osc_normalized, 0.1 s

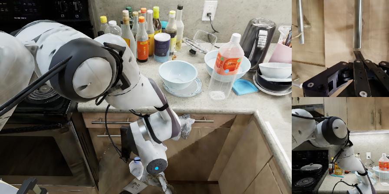R 610 -123 -88, 76 50 -41, 39 15 91, 0. Camera 33 -372 655, 68 26 -68, 35 -94 0

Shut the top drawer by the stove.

[0.007, 0.002, 0.000, 0.000, 0.000, 0.000, 1.00]
